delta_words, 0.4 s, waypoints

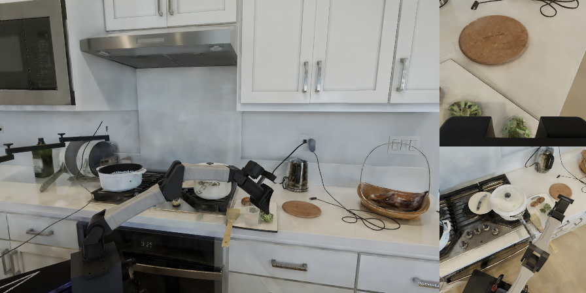R 205 451 937, 72 64 28, 37 0 -93, 12. Camera 497, 0 17 99, 100 -1 0

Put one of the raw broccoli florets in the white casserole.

R left 4 up 46 near 1 tipaway 1 tipright 3 close 6
